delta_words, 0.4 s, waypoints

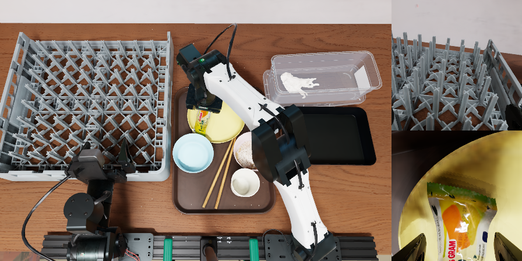R 24 755 342, -1 100 4, 98 1 -18, 54. L -224 628 183, -3 12 99, 99 -11 4, 92. Camera 793, 0 94 33, 100 0 0

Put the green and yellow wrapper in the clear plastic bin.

R right 3 down 14 near 2 tipnear 1 cw 1 tipright 1 open 1 L tipaway 0
